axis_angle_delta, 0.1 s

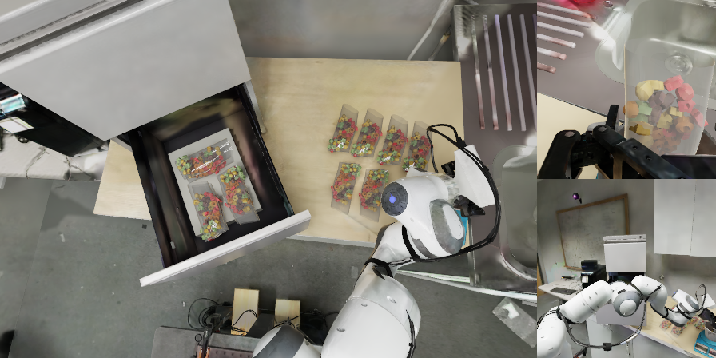R 625 -669 127, 21 -80 -57, -97 -25 0, 88. Camera 438 -208 952, 24 12 -96, 3 -99 -11

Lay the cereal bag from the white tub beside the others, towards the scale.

position: 0.5 0.2 0.0; rotation: 0.16 -0.49 0.86 1.5
